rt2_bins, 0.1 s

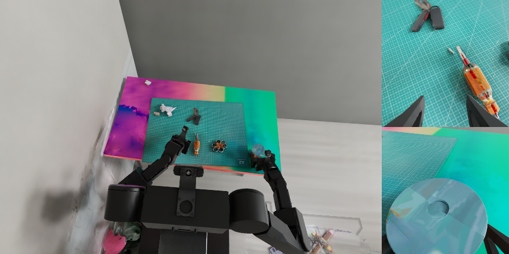R 404 -376 30, 88 28 -37, 30 -95 0, 84. L 422 38 91, 64 -28 -72, -41 -91 -1, 46. Camera -159 -8 1228, 51 1 -86, 7 -100 2

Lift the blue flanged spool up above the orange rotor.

0 129 128 128 127 127 128 141 129 129 127 128 129 128 131
